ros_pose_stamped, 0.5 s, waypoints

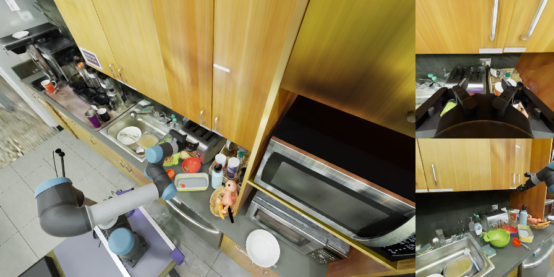R 592 -5 440, 88 -6 -48, -6 -100 1, 85. Camera 80 -481 1316, 51 36 -78, 58 -81 0
pose: {position: {x: 0.5923, y: -0.0045, z: 0.4397}, orientation: {x: 0.860, y: -0.026, z: 0.510, w: 0.019}}
gripper: {position: 0.0848}

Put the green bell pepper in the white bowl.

pose: {position: {x: 0.5955, y: 0.1582, z: 0.3121}, orientation: {x: 0.897, y: -0.209, z: 0.361, w: 0.144}}
gripper: {position: 0.0850}
